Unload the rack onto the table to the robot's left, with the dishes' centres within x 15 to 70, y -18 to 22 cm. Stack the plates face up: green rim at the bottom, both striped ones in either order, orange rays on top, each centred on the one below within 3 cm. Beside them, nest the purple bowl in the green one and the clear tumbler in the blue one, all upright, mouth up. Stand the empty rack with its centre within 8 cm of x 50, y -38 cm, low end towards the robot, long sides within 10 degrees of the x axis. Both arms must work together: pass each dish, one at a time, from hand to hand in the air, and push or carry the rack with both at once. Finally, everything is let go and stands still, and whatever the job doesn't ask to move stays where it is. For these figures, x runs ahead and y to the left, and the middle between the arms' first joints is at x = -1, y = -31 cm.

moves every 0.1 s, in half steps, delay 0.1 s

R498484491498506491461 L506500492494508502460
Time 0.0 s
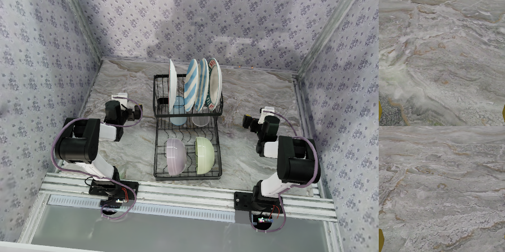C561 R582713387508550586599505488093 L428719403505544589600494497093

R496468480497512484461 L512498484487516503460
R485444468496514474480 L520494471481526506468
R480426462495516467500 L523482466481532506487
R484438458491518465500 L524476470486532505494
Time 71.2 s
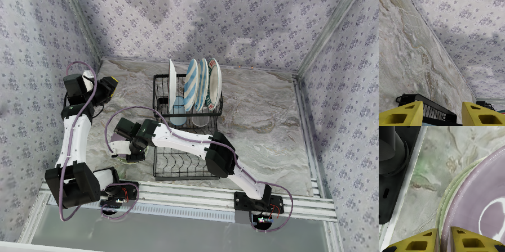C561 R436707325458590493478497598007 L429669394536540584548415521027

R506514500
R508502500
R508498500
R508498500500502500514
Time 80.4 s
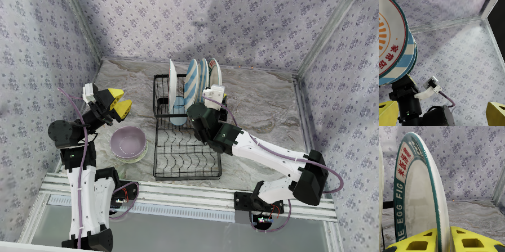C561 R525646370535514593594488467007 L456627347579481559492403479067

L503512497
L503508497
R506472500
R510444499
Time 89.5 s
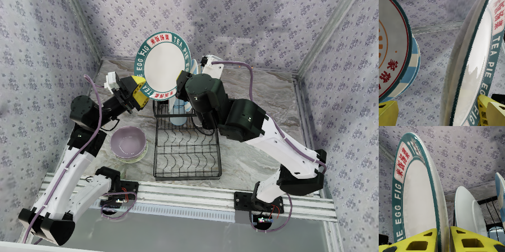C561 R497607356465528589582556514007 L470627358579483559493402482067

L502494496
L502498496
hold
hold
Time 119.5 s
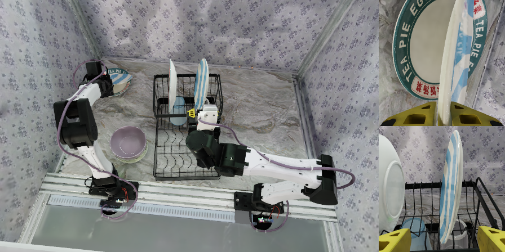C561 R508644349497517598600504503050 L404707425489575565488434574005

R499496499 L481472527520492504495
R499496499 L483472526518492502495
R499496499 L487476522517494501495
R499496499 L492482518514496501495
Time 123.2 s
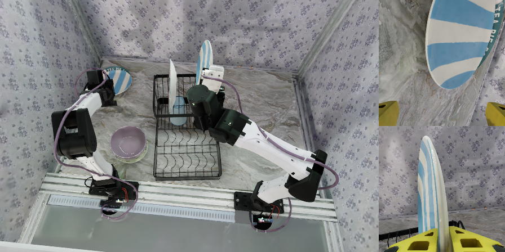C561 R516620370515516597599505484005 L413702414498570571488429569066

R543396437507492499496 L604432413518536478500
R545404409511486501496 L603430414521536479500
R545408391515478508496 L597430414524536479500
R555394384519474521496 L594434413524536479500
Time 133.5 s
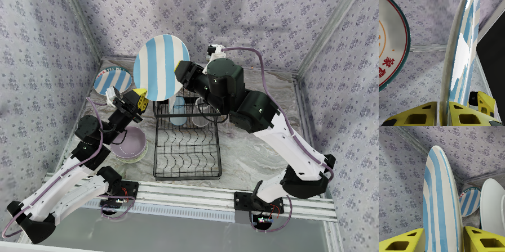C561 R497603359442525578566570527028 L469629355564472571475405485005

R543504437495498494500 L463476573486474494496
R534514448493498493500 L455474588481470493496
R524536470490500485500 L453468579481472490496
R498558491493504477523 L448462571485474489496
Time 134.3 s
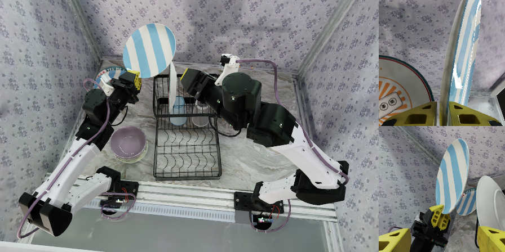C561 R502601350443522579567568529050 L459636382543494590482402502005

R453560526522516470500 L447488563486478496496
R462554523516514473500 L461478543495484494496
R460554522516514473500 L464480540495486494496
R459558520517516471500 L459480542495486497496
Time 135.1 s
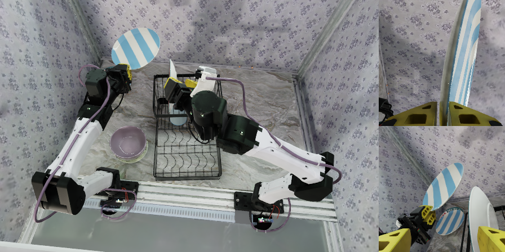C561 R492611353459513590581551530050 L444650400524520595485404524005

R461576508518518466500 L450494550491484502496
R463570506512514468500 L459486539496488501496
R466572506510516467500 L461492537494488502496
R470574503510518467500 L457496539496488504496
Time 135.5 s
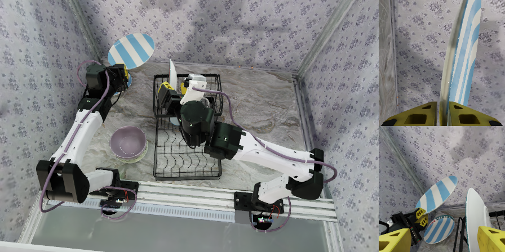C561 R488616353467509594587542527050 L438657406517531593485407534005

R467584500513520464500 L446500548494486505496
R469580498509516465500 L457490539498490504496
R473582497508518464500 L455496537496490504496
R479580492508520464500 L455498537494490505496
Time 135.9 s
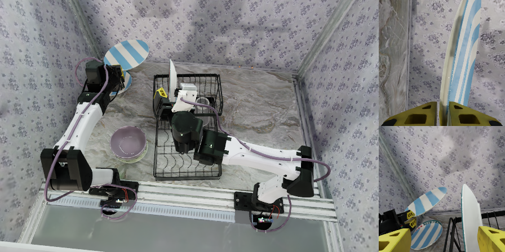C561 R484623352476505597592533521050 L431665412510541590486411542005

R479590489508522461500 L446504545493488507496
R479584492505516463500 L457496539495490507496
R484588491504518462500 L454504536493490507496
R488588487502520460500 L451508535493490507496
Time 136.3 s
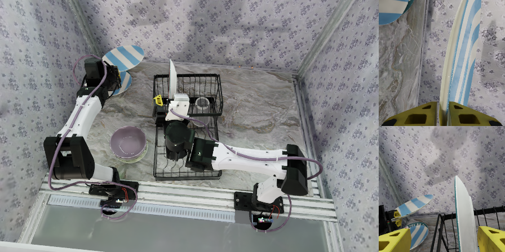C561 R483629351484503599596525514050 L425672416506549587486414550005

R487598479502522458500 L438516542491486508496
R484590485499516460500 L450506534495488507496
R488584487498514462500 L449512532491488508496
R495572488498514464500 L444514534492488509496
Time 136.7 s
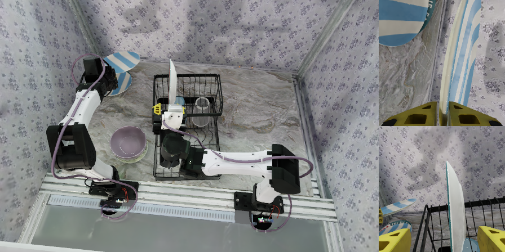C561 R482637349494502600599516505050 L418680420501558582487419557005

R494578484498514464500 L434520540491486511496
R488576487495508464500 L441512533492486509496
R485566492495504467500 L445520528492486509496
R486550496496500471500 L449520527494488511496
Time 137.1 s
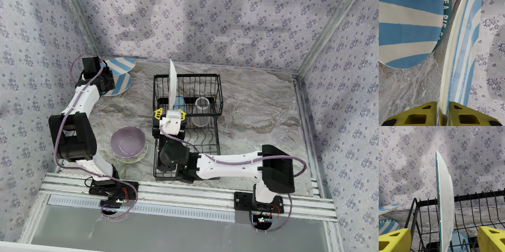C561 R483642347502502600599511498050 L411688423495565576487424564005

R485546498497498473500 L450522528495488510496
R482546498497496473500 L449520530497488508496
R482546498497496473500 L457504527501488507496
R482544498497496473500 L466494525507490507496
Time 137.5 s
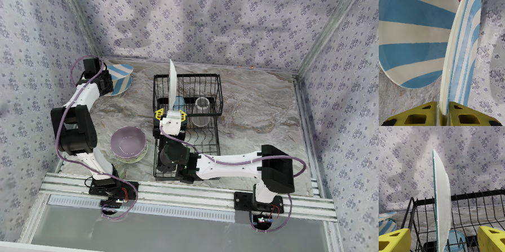C561 R483643347503503600600509496050 L406699424491571570487430570005

R485534498498496477500 L472488525509492508496
R489520499499498484500 L474488525511494506496
R494508500500498492500 L474494525510494505496
R494500500 L475500523507492505496
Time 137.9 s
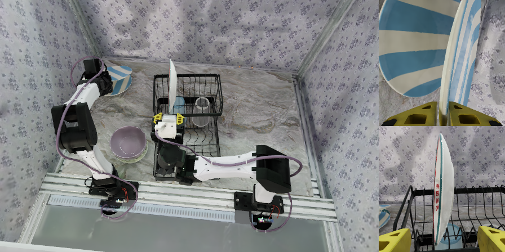C561 R481648347503503600600499497050 L405700425490571570487429570005

R497496500 L476502518507492505496
R497496500 L478504517507492505496
R497496500 L476504516507492505496
L478504514505494503496
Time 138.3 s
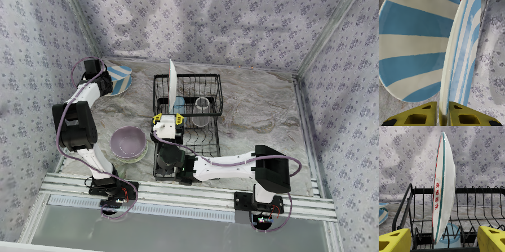C561 R480649347503503600600497497050 L404701427489570570487429569005

L480504510504494504496
L480504507503494503496
L481502506503494503496
L481502506504492502496
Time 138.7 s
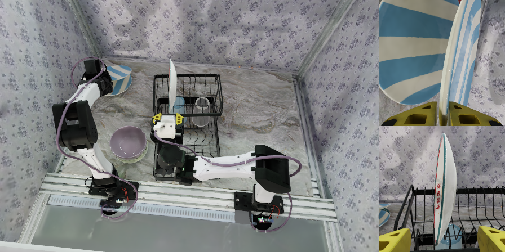C561 R480648347502503600600499498050 L404701427489570571488429569005

L481502506504492502496
L484502506504494502496
L488502505
L493500504
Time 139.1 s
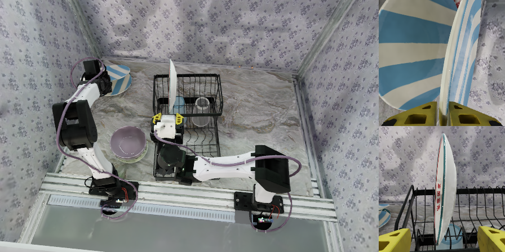C561 R480648347502503600600499498050 L402702428486569571487428568005

hold
hold
hold
hold
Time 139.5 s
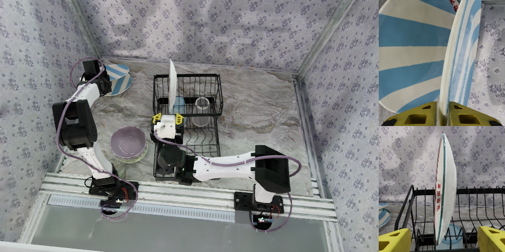C561 R480648347502503600600499498050 L401701428486568572487427567005

hold
L498524489499498496496
L494548481499498493496
L496558480498500494496
L499552490498502494496
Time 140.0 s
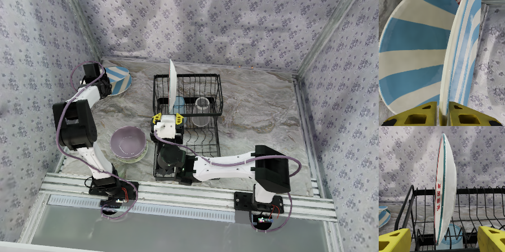C561 R480648347502503600600499498050 L400706426485569570485428568005

L504522504
L509498513507504496496
L509494508504504496496
L510496505503504497496
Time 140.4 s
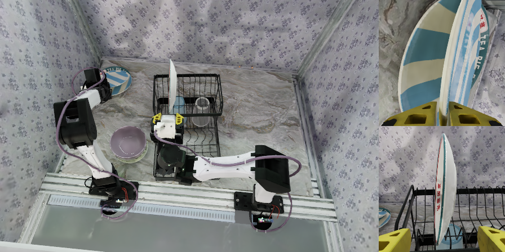C561 R480648347502503600600499498050 L399711425485570570484428568005

L511504498495504497524
L513510494486506494524
L514524485474506491500
L515534478459504491483
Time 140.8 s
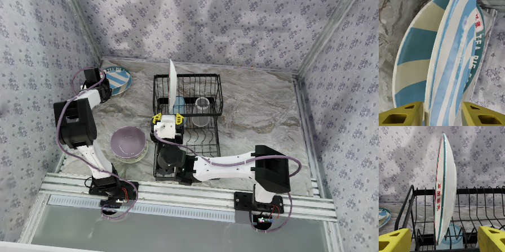C561 R480648347502503600600499498050 L399710426485569570484428568027

L515546468450504489491
L517558458441504488500
L519560449443504487513
L519560443444504488510
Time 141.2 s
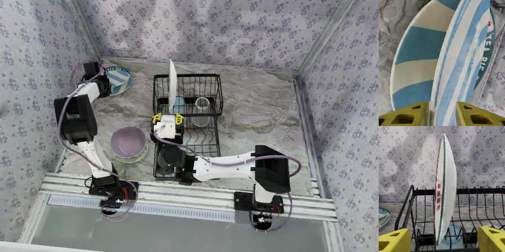C561 R480648347502503600600499498050 L399712427487577562482437575020

L522550432454506490505
L521540428464506492500
L521530428471506494500
L521526433473506494500
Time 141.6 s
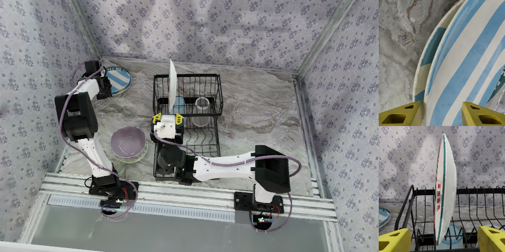C561 R480648347502503600600499498050 L400716424489584553481446582027

L521522430476506494500
L521516430478506496500
L521516430478506496500
L520514432479504495500
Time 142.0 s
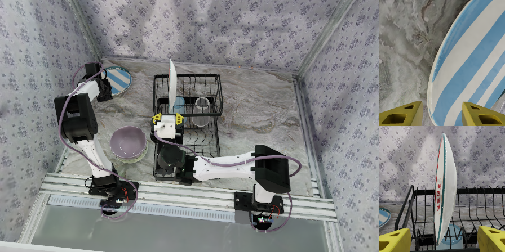C561 R480648347502503600600499498050 L400717421489585552481447583027

L520516432479506495500
L518518436478506496500
L517518444478504496500
L516518449478504496500
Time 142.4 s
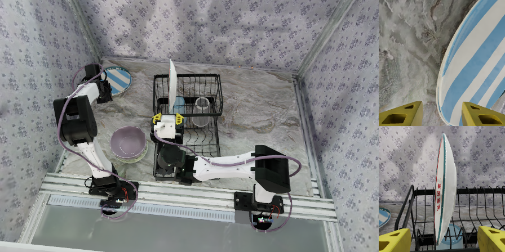C561 R480648347502503600600499498050 L401716419490585552481447583027

L516520449479506495500
L516520449479506495500
L516520449479506495500
L516518451478504496500
L513520454478502496500
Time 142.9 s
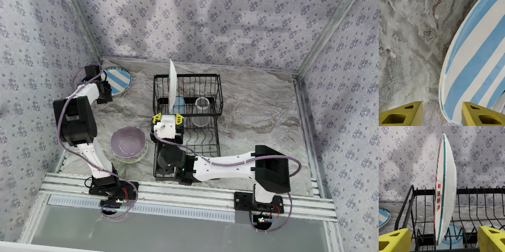C561 R480648347502503600600499498050 L401716418490585552481447583027

L511522458480502496500
L509522465482502498500
L507518472485500498500
L505512479489500497500
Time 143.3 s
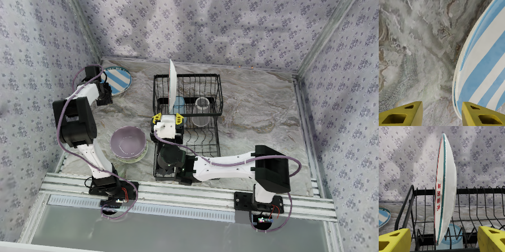C561 R480648347502503600600499498050 L402717414491588547482452586027

L503508489493500498500
L502502496
hold
L500498503
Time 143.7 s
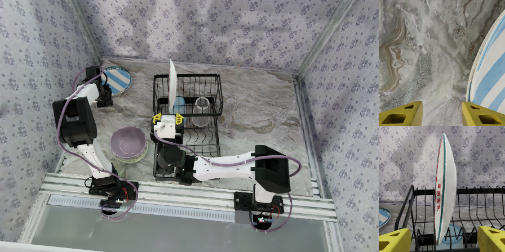C561 R480648347502503600600499498050 L403719412492590543481456588027

L500498506
L500498506
L500498506
L498498504
L498498504
L500498506
L500498506
L493508507510504502478
L484518506517508504478
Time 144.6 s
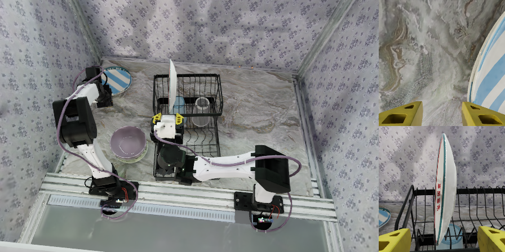C561 R480648347502503600600499498050 L403719412492590543482456588021

L480530504524512506491
L474532504529514506500
L472522514536516508500
L472512525541518509500
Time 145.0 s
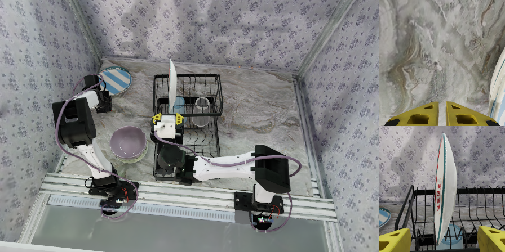C561 R480648347502503600600499498050 L400727409494587550486450585002

L477500537539518511500
L483496547535516509500
L490496552525512507500
L496506547514508504500
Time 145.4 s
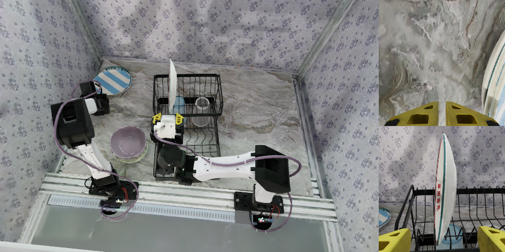C561 R480648347502503600600499498050 L397726414495577563494436577002

L498518540504504502500
L499512547
L497504551507502502500
L499506549
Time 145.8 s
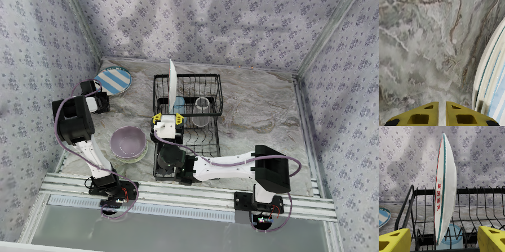C561 R480648347502503600600499498050 L396727417495577564494436577002

L502510547
L502512547
L501512537
L501510526
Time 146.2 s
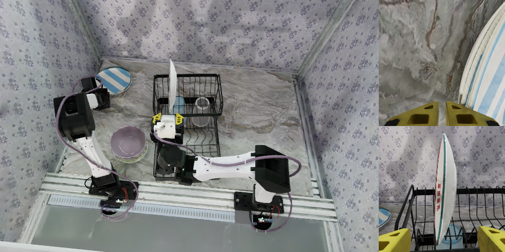C561 R480648347502503600600499498050 L396728423495576565496435576002

L500508518
L502506517
L501506507
L501504499
L502504493
L502504490
L502504485
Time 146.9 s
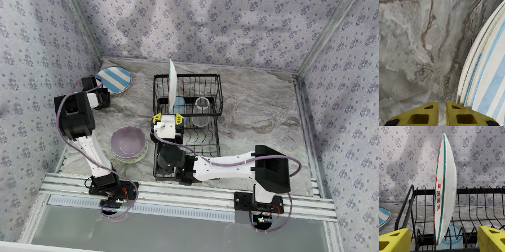C561 R480648347502503600600499498050 L396728423496576565496435576002

L501502480
L501498477
L500488479
L498482486507498502500
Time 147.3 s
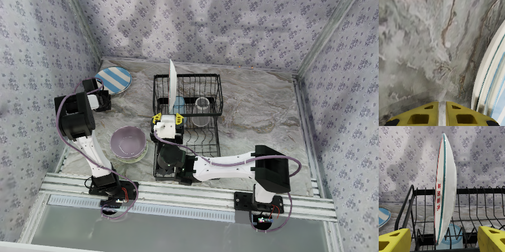C561 R480648347502503600600499498050 L397730420496578563495437578002

L499480493507498502500
L497484497507500502500
L498488494
L498490494
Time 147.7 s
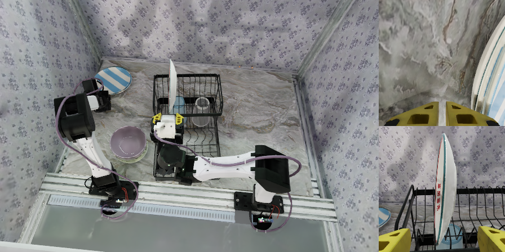C561 R480648347502503600600499498050 L398729420496577563495436577002

L499490496
L499490499
L499490501
L499494501
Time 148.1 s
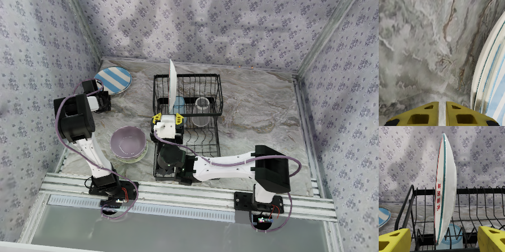C561 R480648347502503600600499498050 L398728419495576565496435576002

hold
hold
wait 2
R503500521499508499500 L499478484
R505498541499514499500 L500452470
